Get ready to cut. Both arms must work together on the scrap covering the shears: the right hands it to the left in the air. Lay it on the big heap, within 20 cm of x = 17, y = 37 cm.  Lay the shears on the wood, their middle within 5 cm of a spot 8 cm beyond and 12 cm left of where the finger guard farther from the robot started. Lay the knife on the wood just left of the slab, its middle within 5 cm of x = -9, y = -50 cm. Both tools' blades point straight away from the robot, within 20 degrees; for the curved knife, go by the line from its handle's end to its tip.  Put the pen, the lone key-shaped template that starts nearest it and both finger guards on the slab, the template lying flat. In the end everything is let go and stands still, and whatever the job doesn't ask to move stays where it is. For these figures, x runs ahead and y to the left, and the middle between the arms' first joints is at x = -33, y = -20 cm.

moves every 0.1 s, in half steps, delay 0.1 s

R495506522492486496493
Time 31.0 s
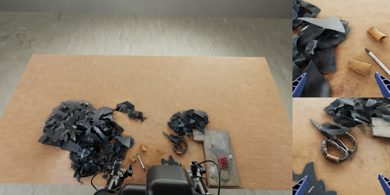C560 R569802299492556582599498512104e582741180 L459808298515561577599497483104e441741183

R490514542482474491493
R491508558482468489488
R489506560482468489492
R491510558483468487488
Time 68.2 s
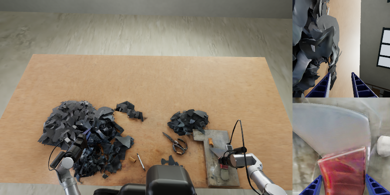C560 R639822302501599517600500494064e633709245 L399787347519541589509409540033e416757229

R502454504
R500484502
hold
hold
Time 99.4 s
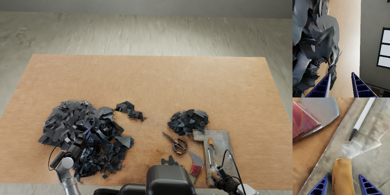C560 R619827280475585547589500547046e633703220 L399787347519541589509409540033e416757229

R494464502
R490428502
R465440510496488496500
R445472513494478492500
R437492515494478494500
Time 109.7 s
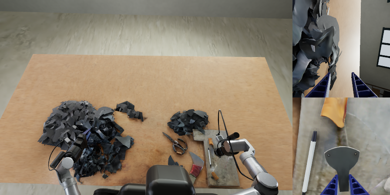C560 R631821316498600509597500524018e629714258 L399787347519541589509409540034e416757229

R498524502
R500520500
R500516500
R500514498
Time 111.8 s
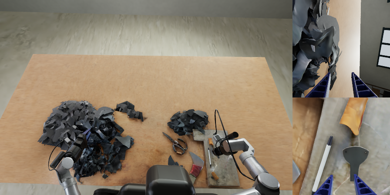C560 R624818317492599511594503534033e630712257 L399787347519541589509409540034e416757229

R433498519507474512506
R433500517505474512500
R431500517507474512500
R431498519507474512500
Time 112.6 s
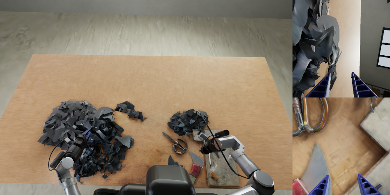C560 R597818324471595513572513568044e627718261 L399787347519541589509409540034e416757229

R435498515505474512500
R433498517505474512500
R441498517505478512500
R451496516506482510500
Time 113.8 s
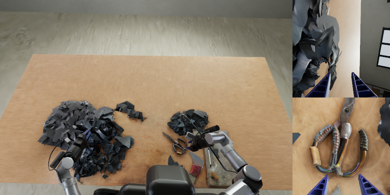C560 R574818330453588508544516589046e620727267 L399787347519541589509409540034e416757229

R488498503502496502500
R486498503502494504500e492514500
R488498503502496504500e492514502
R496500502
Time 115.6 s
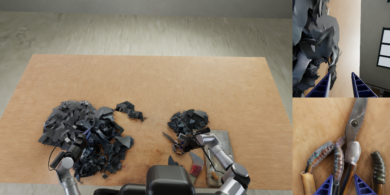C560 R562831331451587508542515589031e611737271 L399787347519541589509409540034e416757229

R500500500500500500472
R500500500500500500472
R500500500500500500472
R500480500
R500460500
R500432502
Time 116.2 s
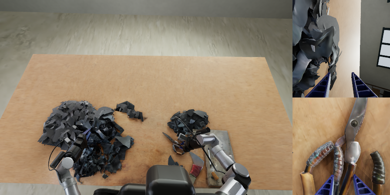C560 R563827331451587508542516589030e613735270 L399787347519541589509409540034e416757229

R498414504
R498442506
R496480504
hold
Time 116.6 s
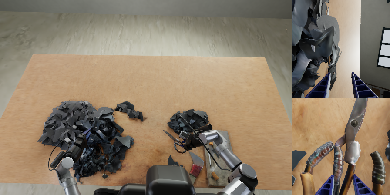C560 R563817331451587508542515590030e616730270 L399787347519541589509409540034e416757229

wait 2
R472496503494510506490
R444494503487520511490
R428494505487522513490
R432494507489522514490
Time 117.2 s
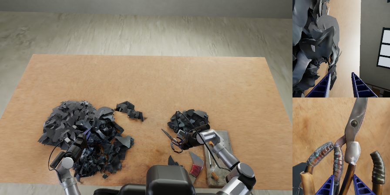C560 R555816331448585508550523584030e615732271 L399787347519541589509409540034e416757229

R430494507489520514490
R430492507489520514490
R430492507489522514490
R432494507487522513490
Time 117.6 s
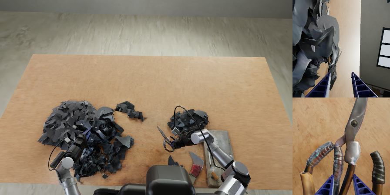C560 R540815333441580510561536570030e610736274 L399787347519541589509409540034e416757229

R430494507487520513490
R430494507489522514490e470530503
R432494507489522514490e470530499
R430492505487522515490
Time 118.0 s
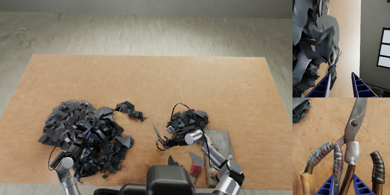C560 R527815333436576512567547558030e605740275 L399787347519541589509409540034e416757229

R432492509489522514490
R432492509489522514490
R430494505487520513490
R430496505487522513490
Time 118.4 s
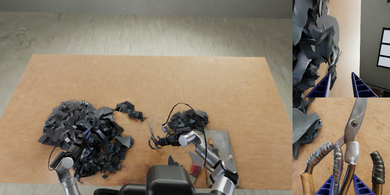C560 R513813335431571517570558542030e599744275 L399787347519541589509409540034e416757229

R432496507489522514490
R430496505489522514490
R430498503492516510490
R430498503496508506490
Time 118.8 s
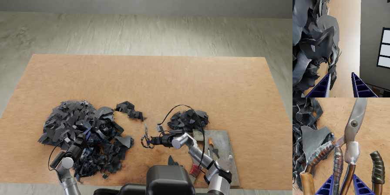C560 R499813336428566522570567525030e592748276 L399787347519541589509409540034e416757229

R432500507e445516509
R432500509e441514511
R432500509
R435500509
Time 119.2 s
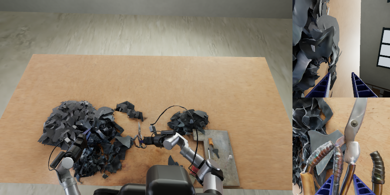C560 R485814336428565523569569522030e582751278 L399787347519541589509409540034e416757229

R458502504
R468506504
R468510506
R464508502
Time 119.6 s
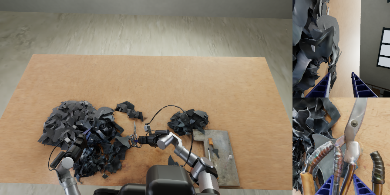C560 R477815337428565523569569522030e574751280 L399787347519541589509409540034e416757229

R476506505
R488510503
R492512504e494492510
R494514502e496490510
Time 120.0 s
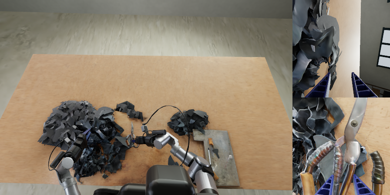C560 R472817337427565523569569522030e569751281 L399787347519541589509409540034e416757229

R498512504
R500510502
R494508500
R494510500
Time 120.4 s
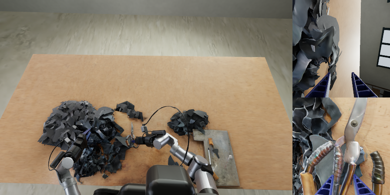C560 R472819338428565523569569522030e568750282 L399787347519541589509409540034e416757229

R496508500
R496502502
R496498502e502492508
R496496502e502492508
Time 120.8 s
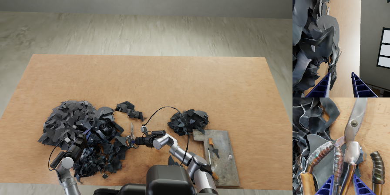C560 R472821337428565523569569522030e567751281 L399787347519541589509409540034e416757229

hold
hold
hold
hold
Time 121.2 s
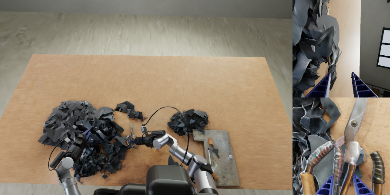C560 R472821338428565523569569522030e567750282 L399787347519541589509409540034e416757229

hold
hold
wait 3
R502504500
R502508500
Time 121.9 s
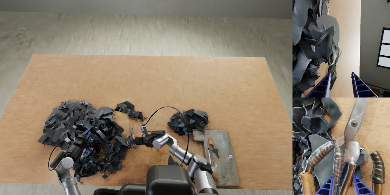C560 R471821338427565523569569523030e567750282 L399787347519541589509409540034e416757229

R500512500
R498512498
R498506500500498500514
R500502500500500500514
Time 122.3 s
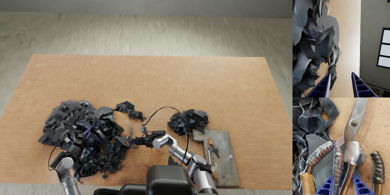C560 R471823338428565523569569523030e566750282 L399787347519541589509409540034e416757229

R498500500500500500512
hold
R502506498
R500504498
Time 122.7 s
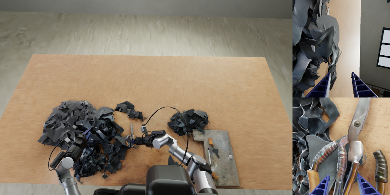C560 R471822338427565523569569523042e566750282 L399787347519541589509409540034e416757229

hold
hold
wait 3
R508492496
R518484493
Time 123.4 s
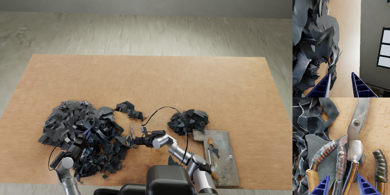C560 R471822338427565523569569523042e567750282 L399787347519541589509409540034e416757229

R537472490
R545462484
R549450482502498500511
R549444480500498500511
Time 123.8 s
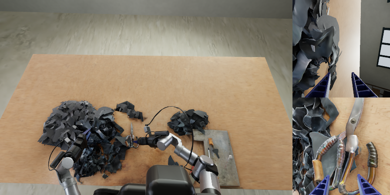C560 R479816336428565523569569523044e577749281 L399787347519541589509409540034e416757229

R549438482500500500514
R547434484502500500509
R525460489502498500505
R506488496
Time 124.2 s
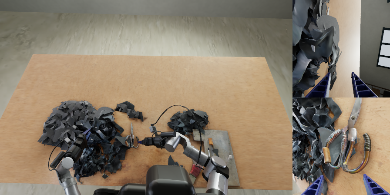C560 R488804332428565523569569523060e590745280 L399787347519541589509409540034e416757229

R500500498
hold
hold
hold
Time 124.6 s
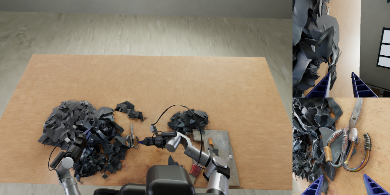C560 R488803332428565523569569523060e591745280 L399787347519541589509409540034e416757229

hold
hold
hold
hold
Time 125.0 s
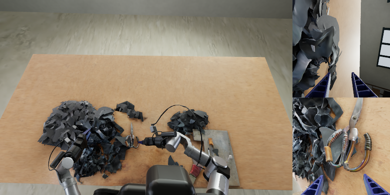C560 R488803332427565523569569523060e591745280 L399787347519541589509409540034e416757229

hold
hold
hold
hold
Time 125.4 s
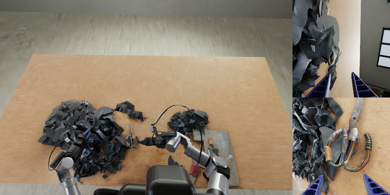C560 R488803332427565523569569523060e591745280 L399787347519541589509409540034e416757229

done
